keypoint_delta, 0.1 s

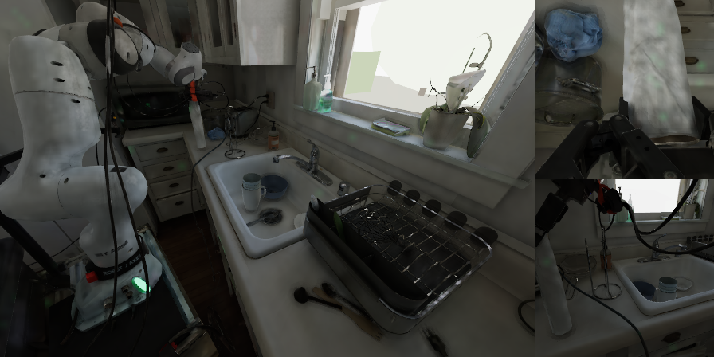R -425 227 1137, -32 76 56, -88 -1 -48, 56. Camera 501, 0 54 84, 100 0 0

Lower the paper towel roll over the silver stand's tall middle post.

R501500501505500503497500498
